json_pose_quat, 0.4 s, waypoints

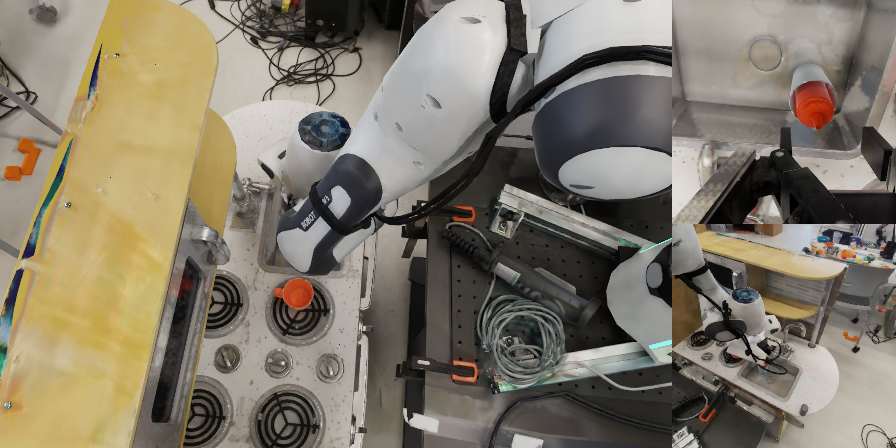R 585 -93 72, 17 2 -99, -16 99 -1, 56. Camera 460 259 952, 5 -39 -92, -99 -13 0
{"arm": {"position": [0.585, -0.093, 0.072], "rotation": [0.084, -0.079, 0.993, 0.003], "gripper": 0.056}}

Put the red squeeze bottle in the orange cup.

{"arm": {"position": [0.599, -0.094, 0.028], "rotation": [0.083, -0.092, 0.992, 0.010]}}
